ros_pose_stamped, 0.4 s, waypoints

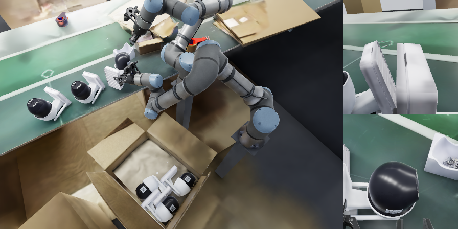R 216 -526 316, 20 -49 -85, -93 -38 0, 21. L 378 -534 132, 41 -86 -31, -91 -38 -15, 25. Camera 656 313 995, -35 -40 -85, -75 66 0
right_pose: {position: {x: 0.2160, y: -0.5265, z: 0.3164}, orientation: {x: 0.797, y: -0.536, z: 0.229, w: 0.155}}
right_gripper: {position: 0.0213}
left_pose: {position: {x: 0.3781, y: -0.5336, z: 0.1322}, orientation: {x: 0.648, y: -0.484, z: 0.520, w: 0.275}}
left_gripper: {position: 0.0252}

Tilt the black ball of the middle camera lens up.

right_pose: {position: {x: 0.2203, y: -0.5376, z: 0.2825}, orientation: {x: 0.797, y: -0.536, z: 0.229, w: 0.154}}
right_gripper: {position: 0.0218}
left_pose: {position: {x: 0.3723, y: -0.5310, z: 0.1112}, orientation: {x: 0.646, y: -0.484, z: 0.522, w: 0.276}}
left_gripper: {position: 0.0002}
